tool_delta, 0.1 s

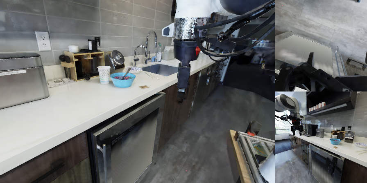R 155 171 410, 7 100 6, -31 8 -95, 88. Camera 332, 2 40 92, 100 -5 0

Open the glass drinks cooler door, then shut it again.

R465524518498500506500
